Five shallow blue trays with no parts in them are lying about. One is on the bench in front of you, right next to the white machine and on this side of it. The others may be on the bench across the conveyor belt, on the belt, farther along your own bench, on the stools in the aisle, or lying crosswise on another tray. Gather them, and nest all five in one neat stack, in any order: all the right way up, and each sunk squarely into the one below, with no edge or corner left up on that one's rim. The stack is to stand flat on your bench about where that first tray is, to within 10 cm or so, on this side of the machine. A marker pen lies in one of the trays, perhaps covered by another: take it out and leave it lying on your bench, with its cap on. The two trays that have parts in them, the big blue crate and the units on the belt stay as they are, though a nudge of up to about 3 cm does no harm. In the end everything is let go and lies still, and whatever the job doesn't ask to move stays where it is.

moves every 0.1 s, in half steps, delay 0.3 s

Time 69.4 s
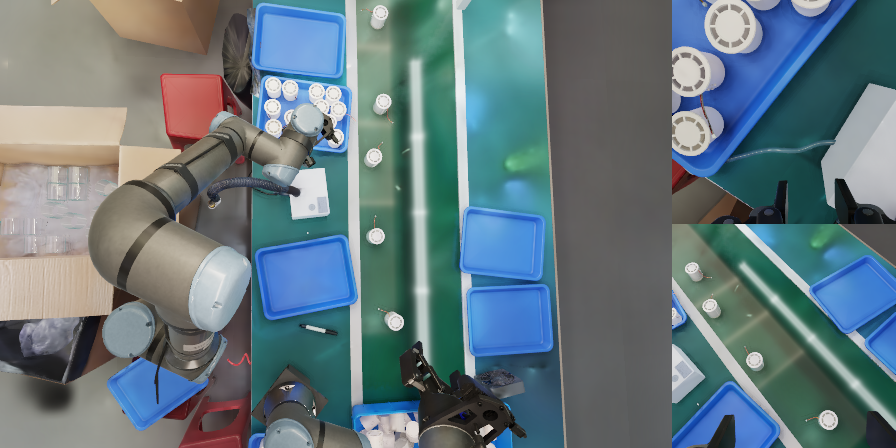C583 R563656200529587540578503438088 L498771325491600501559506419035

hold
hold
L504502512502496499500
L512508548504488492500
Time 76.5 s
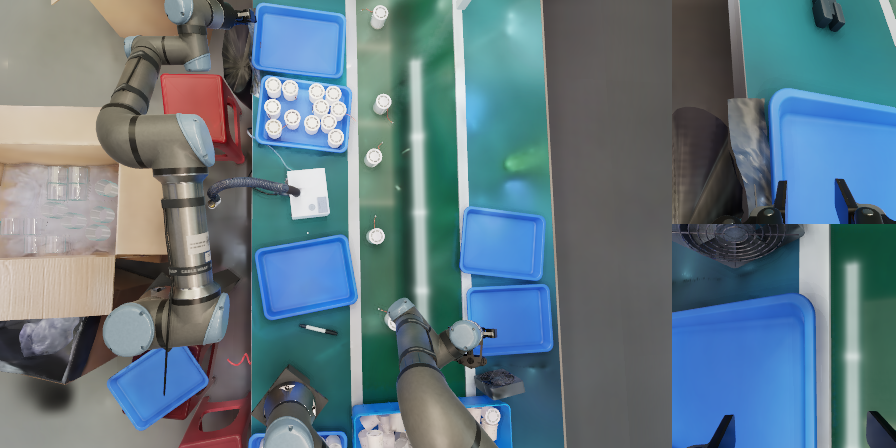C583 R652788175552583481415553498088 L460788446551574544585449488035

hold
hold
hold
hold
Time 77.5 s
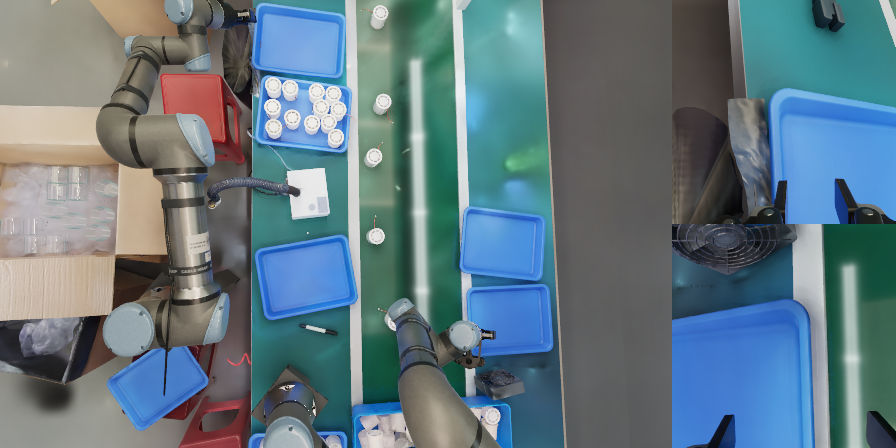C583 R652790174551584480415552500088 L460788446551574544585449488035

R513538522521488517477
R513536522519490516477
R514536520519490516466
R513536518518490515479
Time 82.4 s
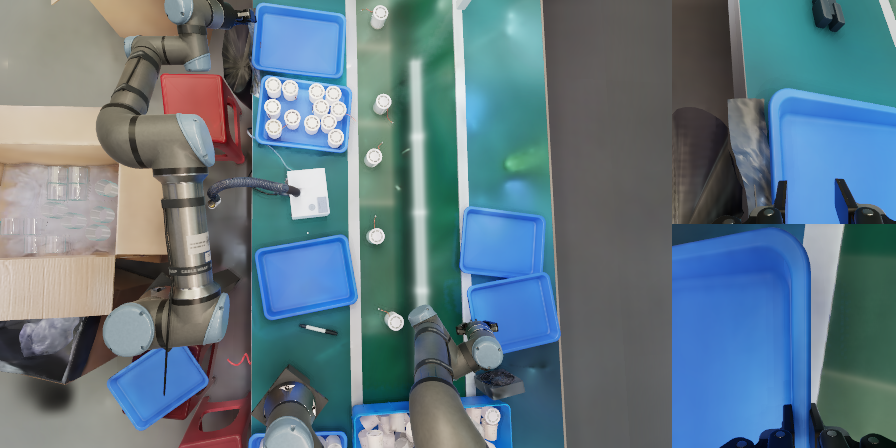C583 R652788184537593505409538483013 L460788446551574544585449488035

R346368549497400500490
R332368542498394497490
R320372536499392496490
R311378527500390493490
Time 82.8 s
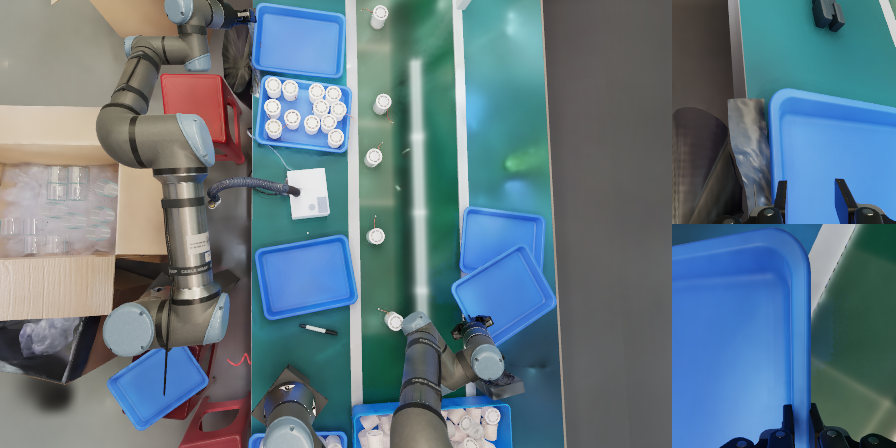C583 R639774190532593516419536453013 L460788446551574544585449488035

R306388519503390490490
R304398513506390488490
R305408505508392487490
R311420498509398484490
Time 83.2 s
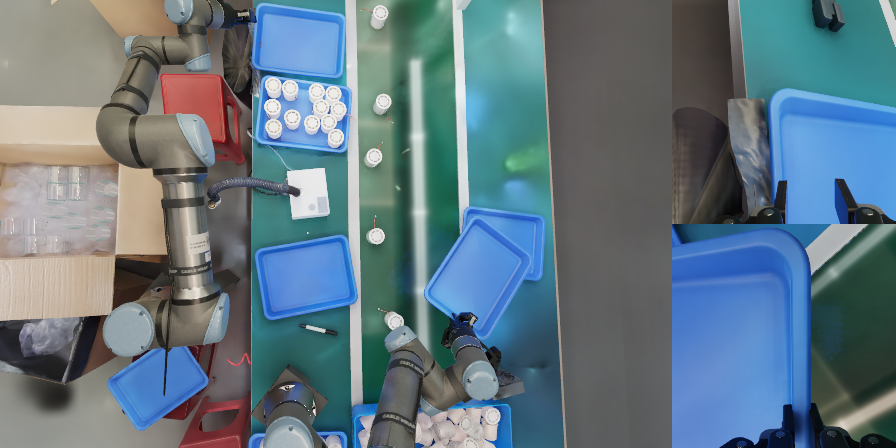C583 R618758195524593528448536422013 L460788446551574544585449488035

R318432491510404483490
R330444487510410483490
R345456484511418485490
R362466484511428485490
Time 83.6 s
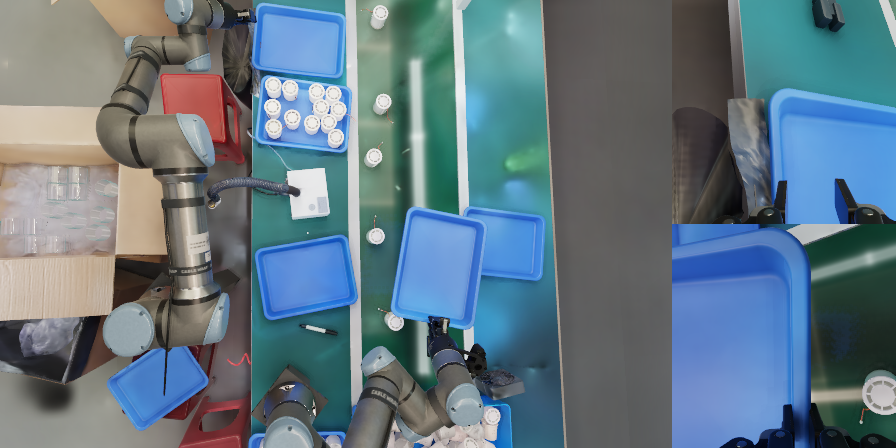C583 R595746196514591539489540409013 L460788446551574544585449488035

R384474484511440488490
R408482487509452489490
R433488488507466493490
R457494494504478495490
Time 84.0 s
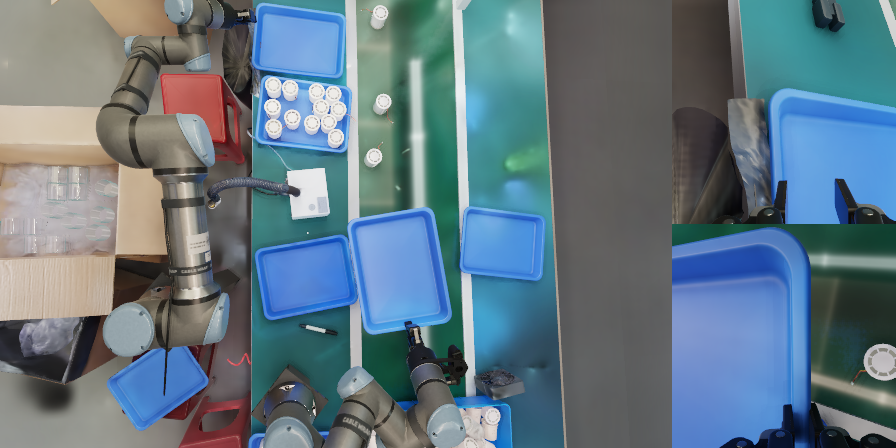C583 R576740195505589546523544413013 L460788446551574544585449488035

R475496496503486498490
R486498498502492499490
R493500500
hold
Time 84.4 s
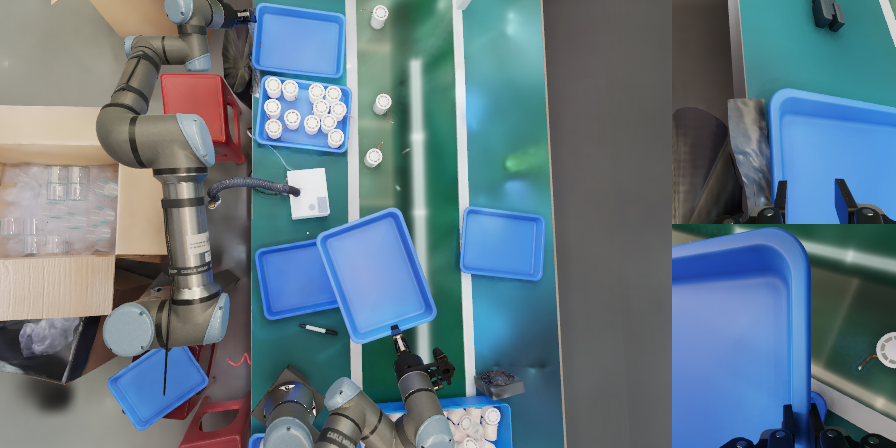C583 R567738193501587549538545420013 L460788446551574544585449488035

hold
hold
hold
hold
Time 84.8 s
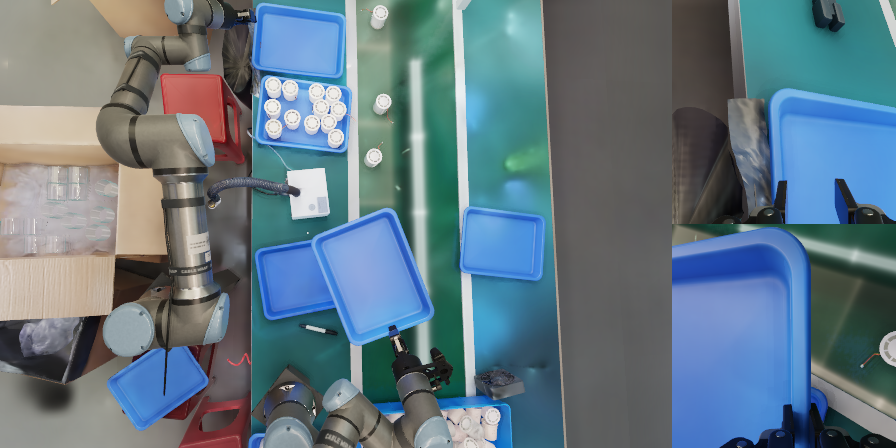C583 R566738193500587550541546421013 L460788446551574544585449488035

hold
R501504504498498501490
R500512514494488499490
R500524534492474499490
R499540557486456498490
R494560578482438495490
R487582597478422496490
R479602613476408497490
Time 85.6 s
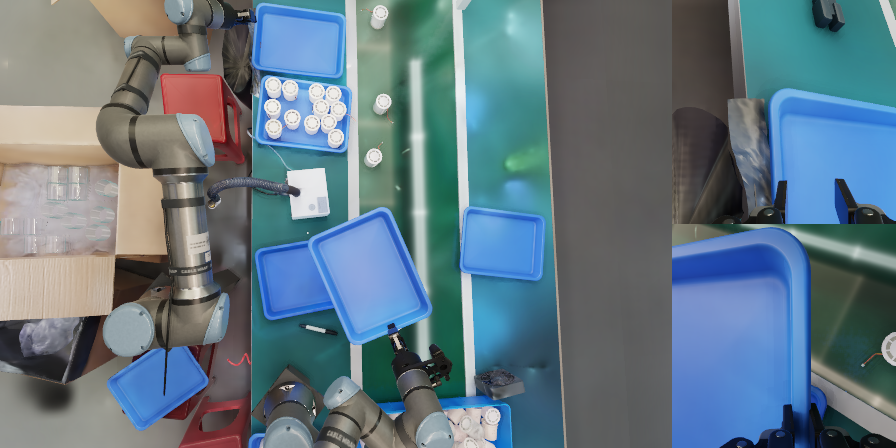C583 R565740195497588548544544422013 L460788446551574544585449488035

R468620622476396500490
R456636626477388502490
R444648622479384505490
R436656614480384507490
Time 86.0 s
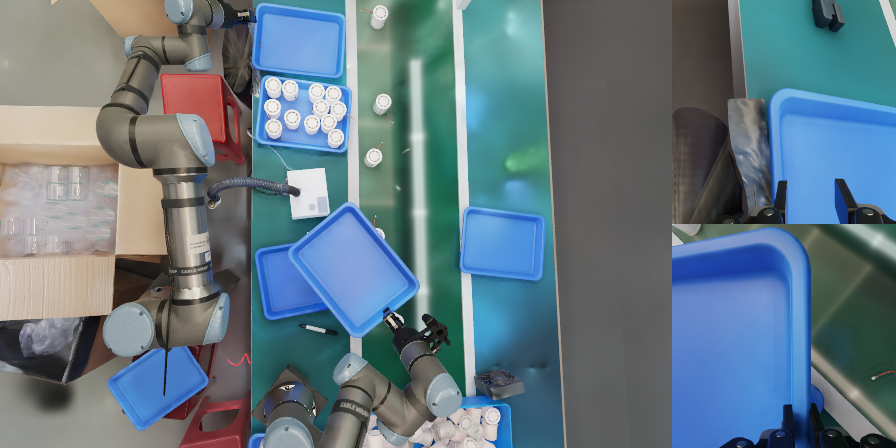C583 R564748205485591538567537435013 L460788446551574544585449488035

R430658603482390510490
R429652587485398510490
R432638570488410514490
R440618554491426511490
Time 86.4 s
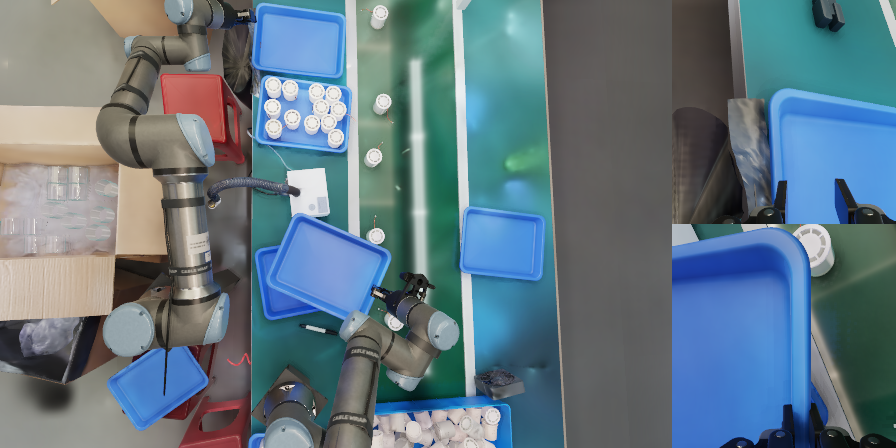C583 R558765220470594518589534470013 L460788446551574544585449488035

R455588537492444510490
R470558523495464506490
R483534514498480504490
R493516507498490501490
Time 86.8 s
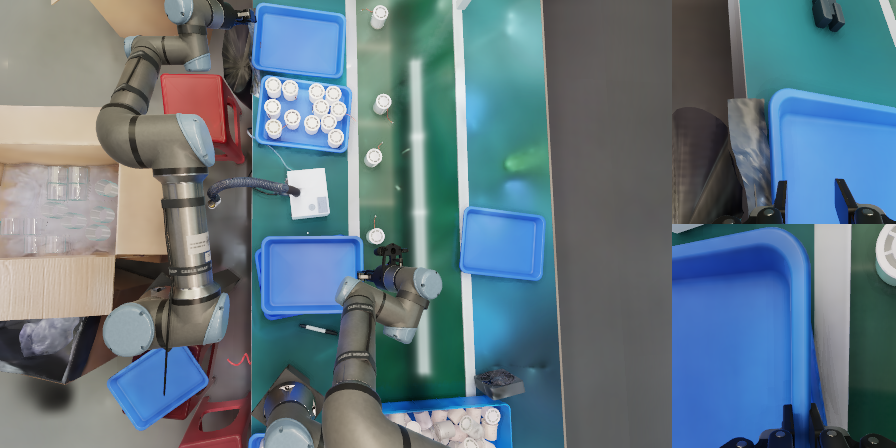C583 R550782229462593500593538503013 L460788446551574544585449488035

R498508504
hold
hold
hold
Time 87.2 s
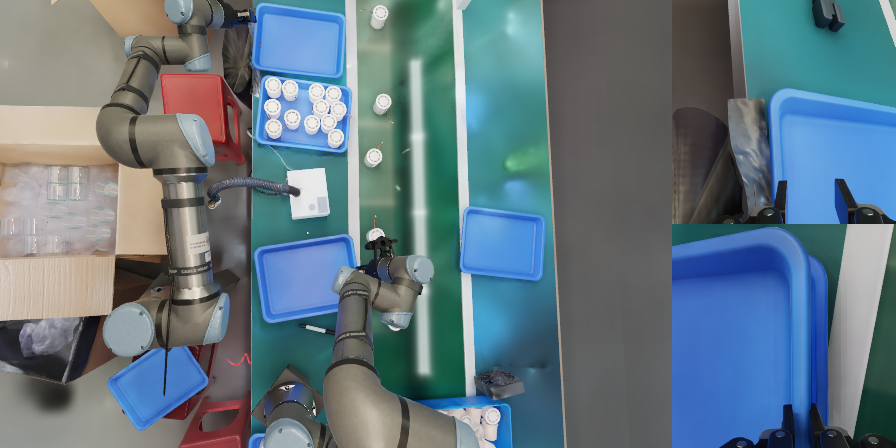C583 R547788231461592494591540513013 L460788446551574544585449488035

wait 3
R497510500
R496520501500500503490
R493530500
R493536500498498504490
R494540502
R494540502
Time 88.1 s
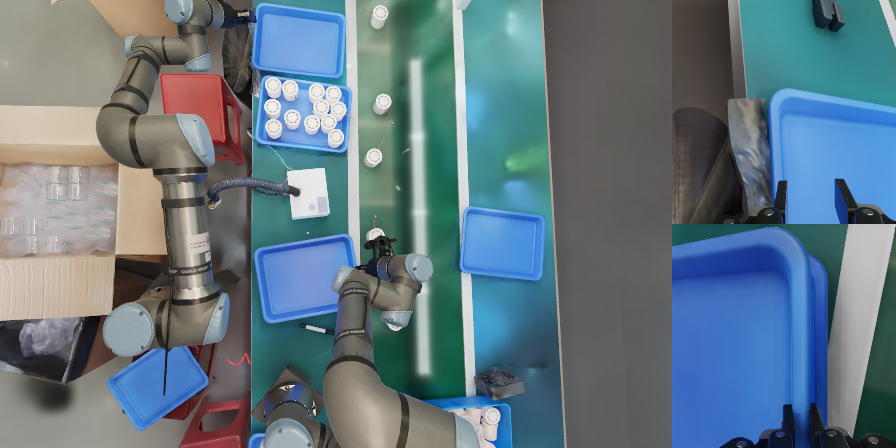C583 R547789231461592493591540514013 L460788446551574544585449488035

R497540502
R497538502
R498534501
R498530501
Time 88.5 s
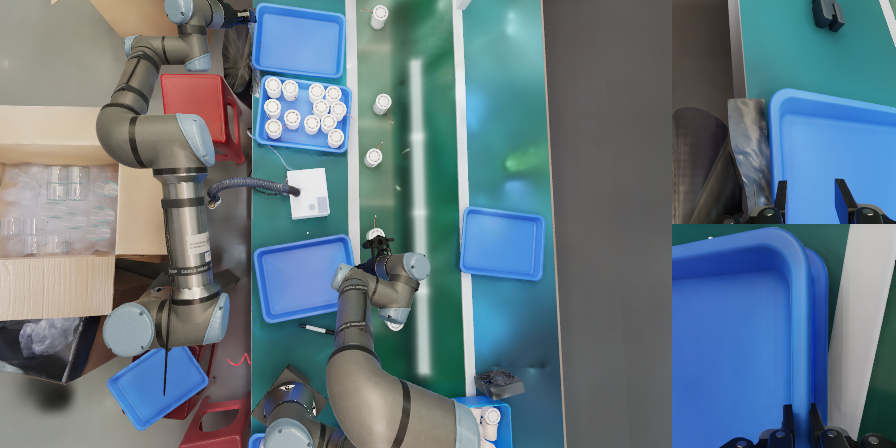C583 R546794231460591492590541514013 L460788446551574544585449488035

R498524501
R498522501
R498516501
R500510500
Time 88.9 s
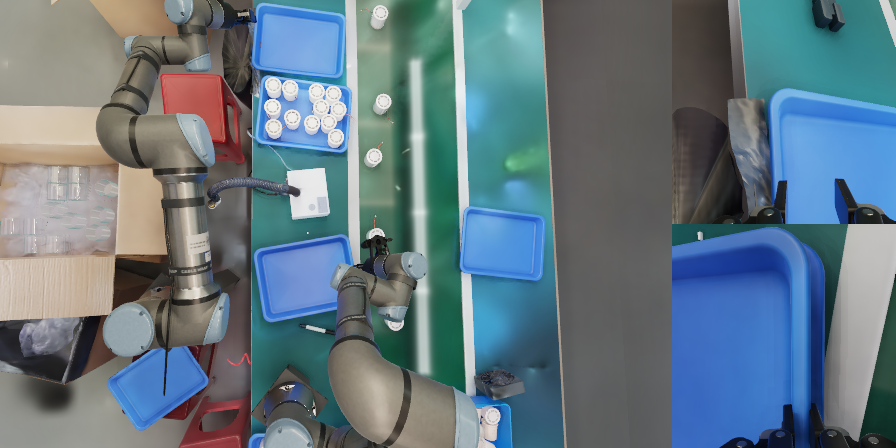C583 R546798231459591492590541514013 L460788446551574544585449488035

R500506500
hold
R500500500501500502524
R500500500501500502524
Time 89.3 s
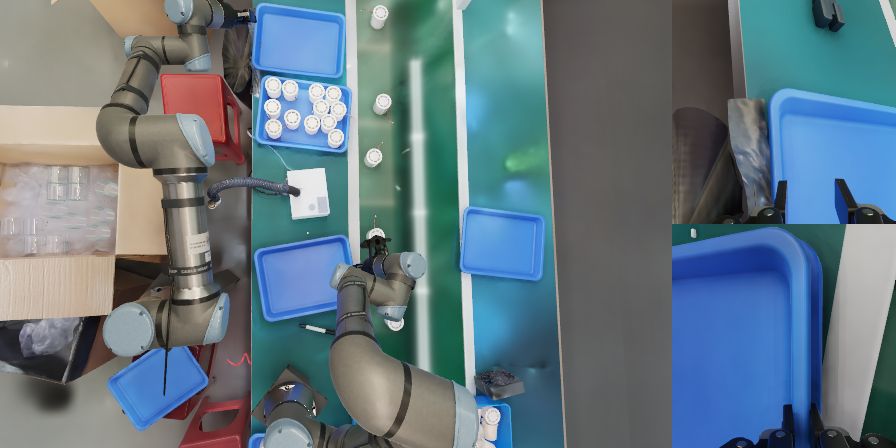C583 R546800231459591492590541514013 L460788446551574544585449488035

R500500500501500502524
R501498502501502502524
R504488502500502500516
R510476503
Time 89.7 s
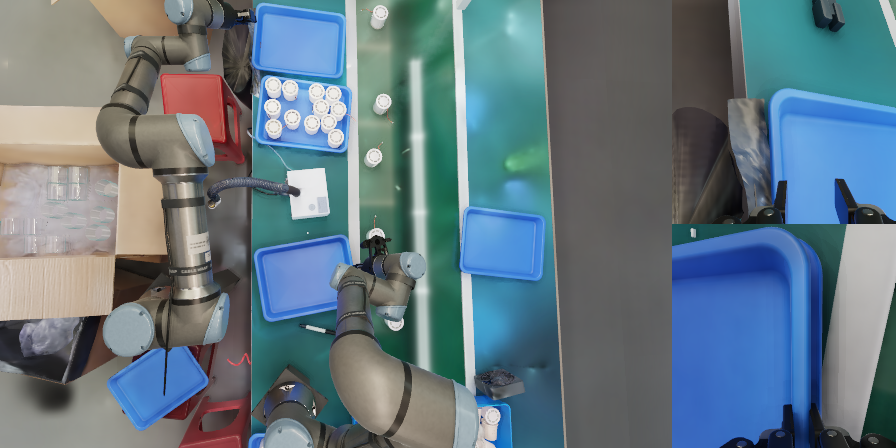C583 R546800231459591492590542514017 L460788446551574544585449488035

R510474503
R512466504
R514462502
R513466501
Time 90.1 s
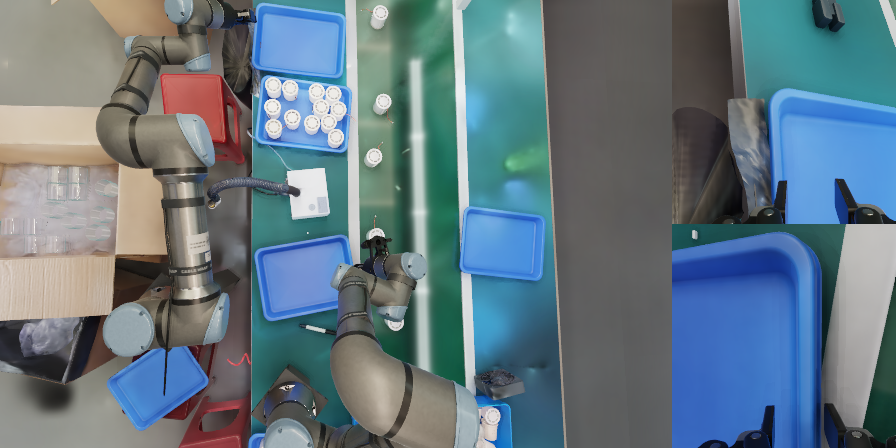C583 R546799231459591493590542514037 L460788446551574544585449488035

R514464502
R514462502
R512466504
R512462504
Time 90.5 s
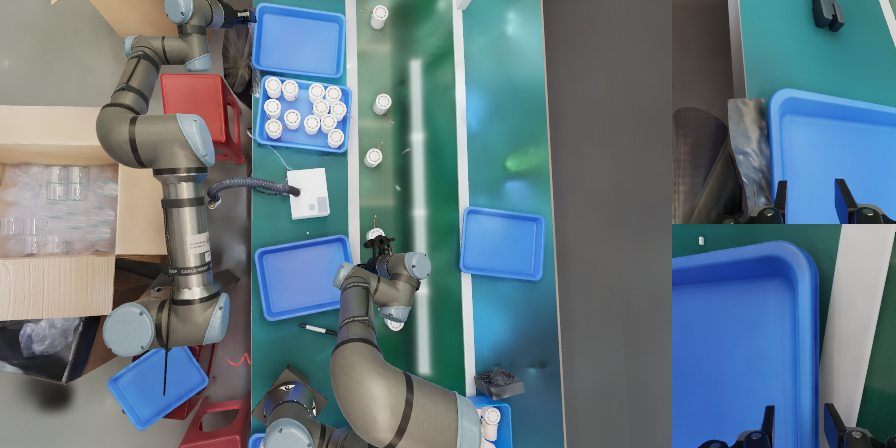C583 R547795232459591493590542514037 L460788446551574544585449488035

R512460504
R510464503
R508462501
R506458501
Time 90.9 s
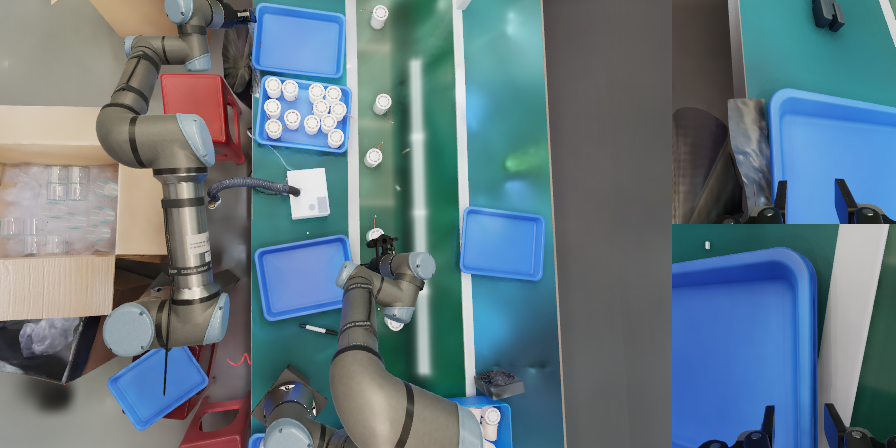C583 R549791232459591493590542514037 L460788446551574544585449488035

R504464499
R503474500
R502482499
R500490500
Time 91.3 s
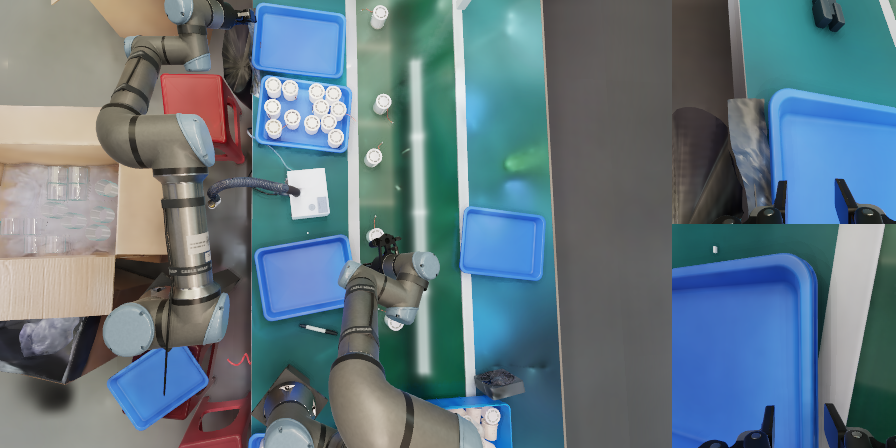C583 R550787232459591493590542514037 L460788446551574544585449488035

R500494500
R500496500
hold
hold
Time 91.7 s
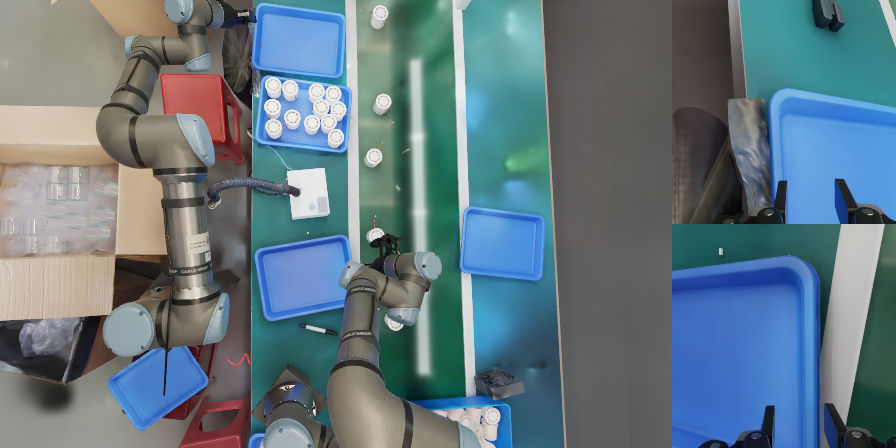C583 R550785232459591493590542514037 L460788446551574544585449488035

hold
hold
hold
hold
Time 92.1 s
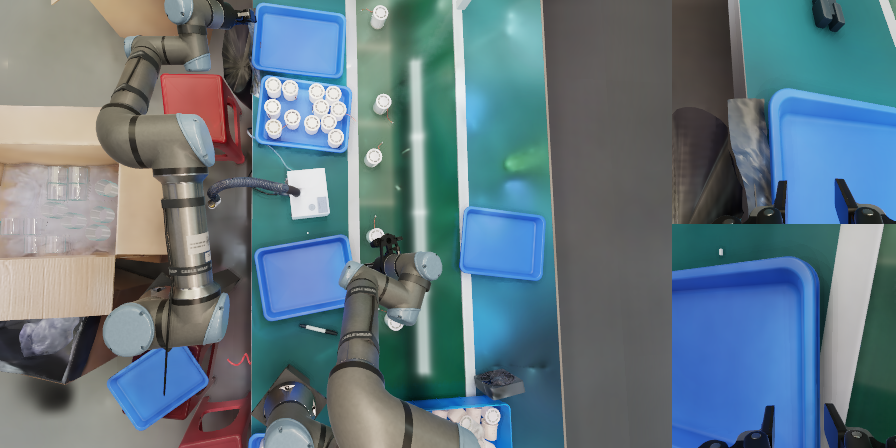C583 R550784232459591493590542514037 L460788446551574544585449488035

R515506507502500496500
R557520529506500484500
R623538560510500466500
R701554596517504444500
R775560624523508425500
R736548603518508436500
R778540611520512425500
R709524578515510445500
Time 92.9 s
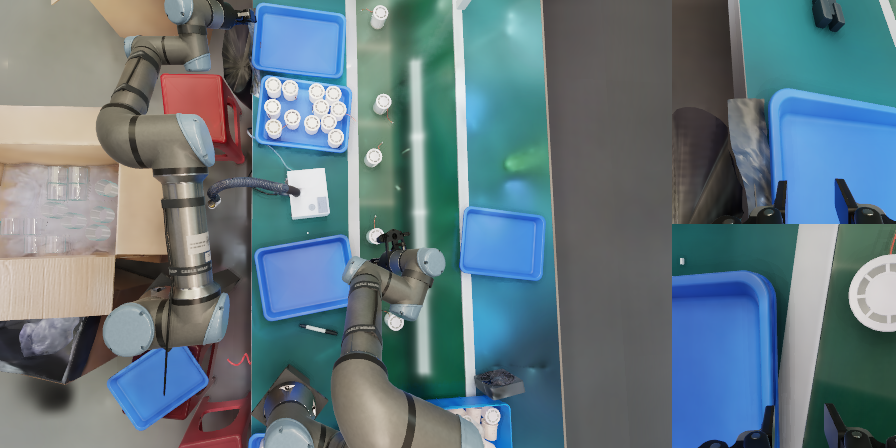C583 R562788238470595496594530515037 L460788446551574544585449488035

R754516583518516431500
R788502579521524422500
R737498563517520434500
R755486553518526429500
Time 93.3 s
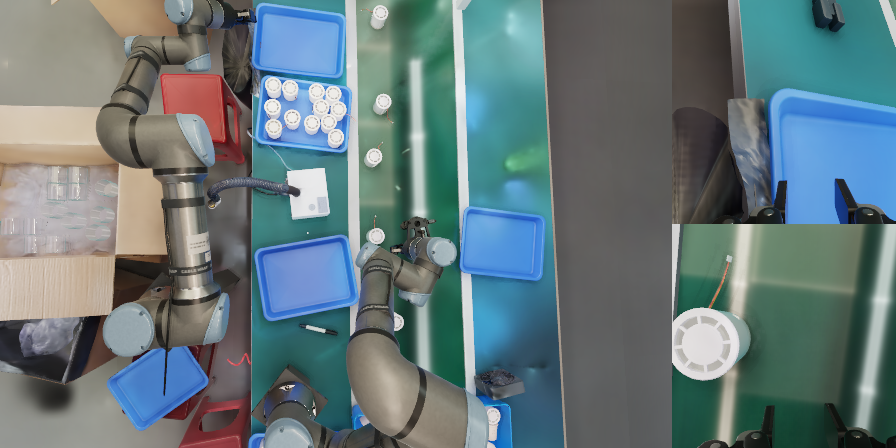C583 R593793251499600505599500513037 L460788446551574544585449488035

R745476536518528431500
R730470525517530434500
R687472513514526446500
R627480504511518463500
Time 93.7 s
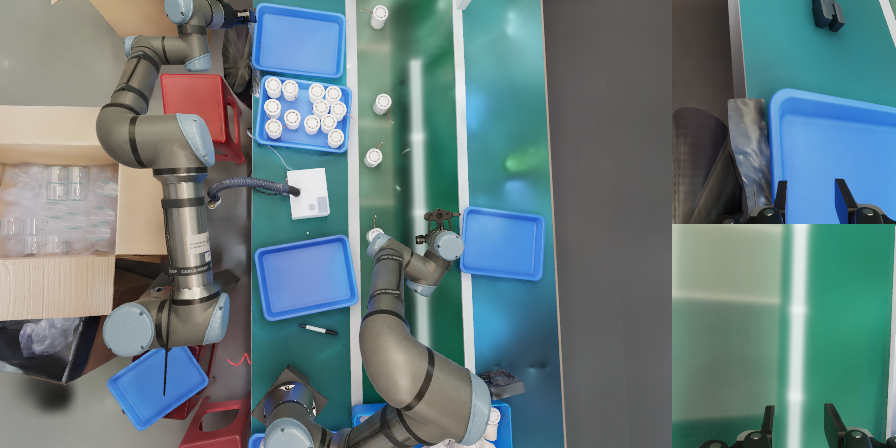C583 R623793260528595511596471503037 L460788446551574544585449488035

R576488500507512478500
R540494498504506488500
R519498499501504494500
R509500499
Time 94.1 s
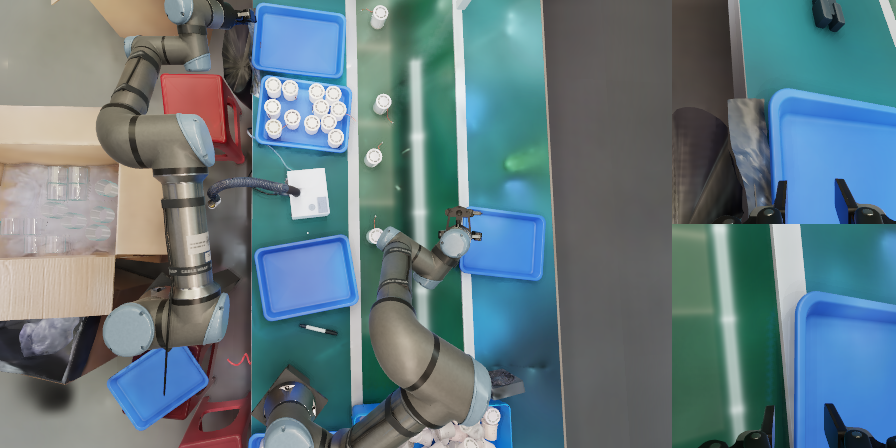C583 R646790262551585513586450491037 L460788446551574544585449488035

R506502498
R504502499
hold
hold
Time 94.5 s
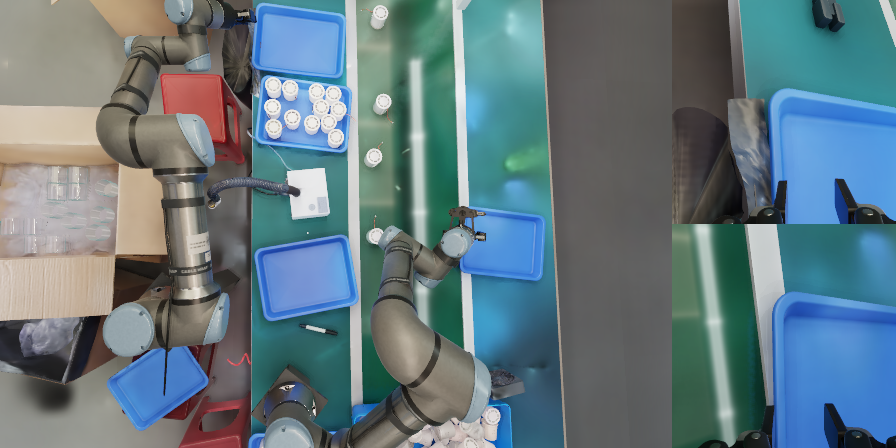C583 R650789262554583512584447489037 L460788446551574544585449488035

hold
hold
hold
R499512496496502505500
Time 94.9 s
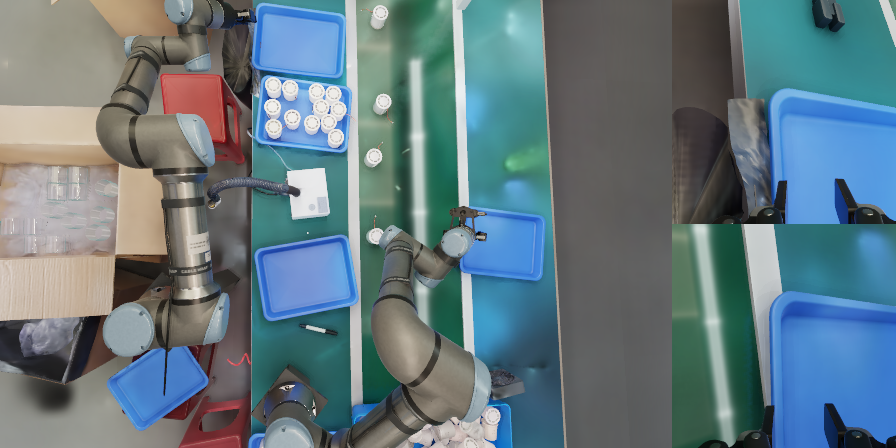C583 R650789262554583512584447488037 L460788446551574544585449488035

R501522492491504511500
R503526490489506512500
R505532487485508518500
R507536485484510519500
R507540483482510520500
R507536485485510518500
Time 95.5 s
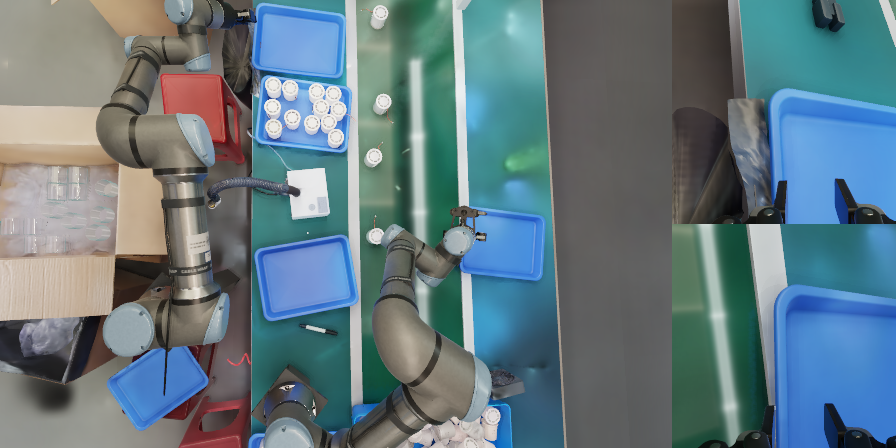C583 R650791261552585509586449489037 L460788446551574544585449488035

R507536485484508516500
R508534487486508515500
R510536490489506512500
R513538491493504507500
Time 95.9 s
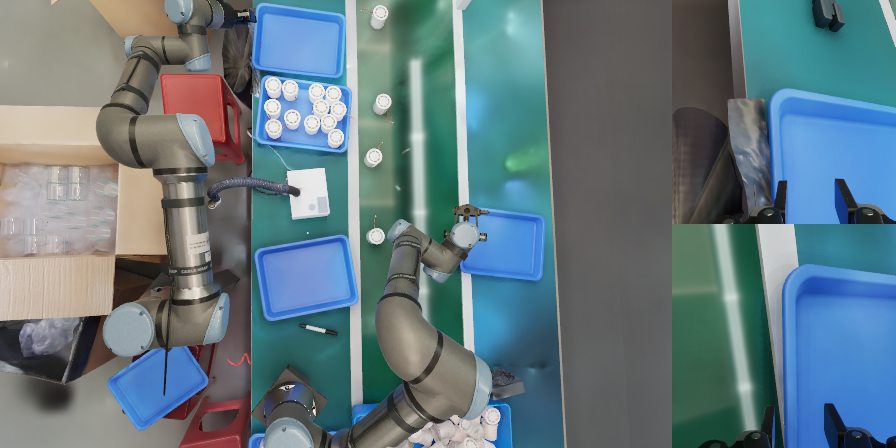C583 R651796259545589501589455489037 L460788446551574544585449488035

R515538494496502505500
R517538496
R515536497
R515534497
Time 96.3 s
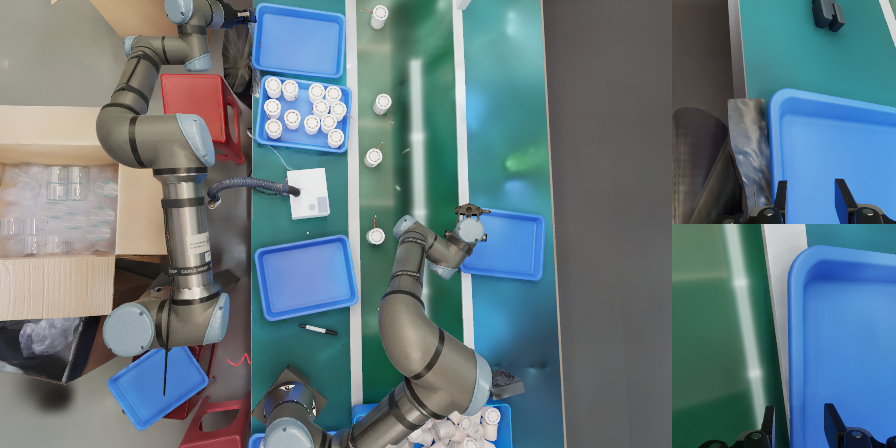C583 R652800258540591495591460488037 L460788446551574544585449488035

R512526499
R507516500
R506510501
R503504500
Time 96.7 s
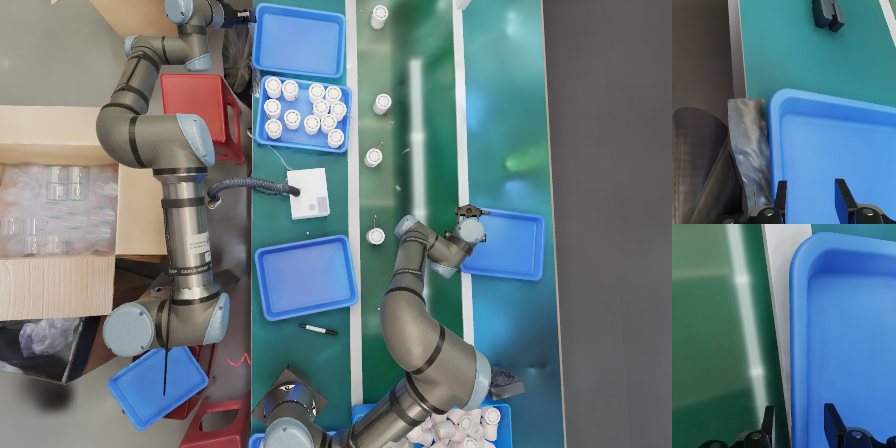C583 R654805257539592495591460488037 L460788446551574544585449488035

hold
hold
R501500502500500500463
R501498502500500500463
